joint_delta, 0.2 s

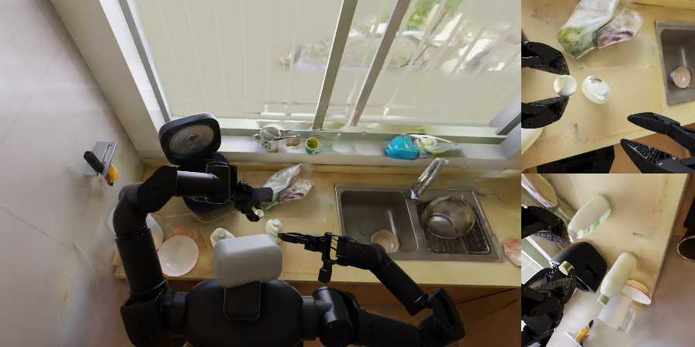R joints 38 -74 -25 -135 63 -37 3, 326 -128 213, 36 80 -48, -33 60 73, 58. L joints -135 15 -139 -108 90 21 -23, 417 -26 202, 3 -38 -92, -99 13 -8, 34. Camera -91 -36 1322, 53 1 -85, 3 -100 1

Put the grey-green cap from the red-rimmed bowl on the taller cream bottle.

R500500500500500500500499 L592501605530645578645485
